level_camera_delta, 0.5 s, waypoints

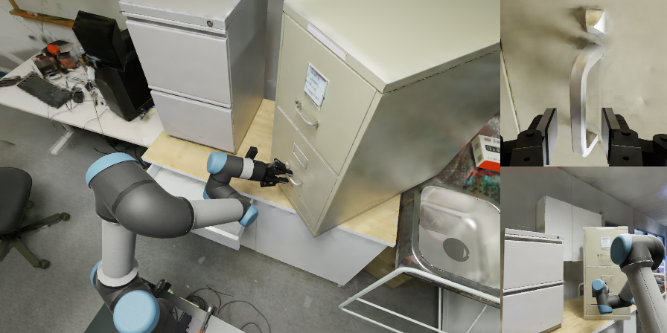R 131 876 586, 90 43 8, 41 -89 21, 31. Camera 1105, 0 81 59, 100 1 0

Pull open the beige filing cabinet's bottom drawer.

R503502501500500500482
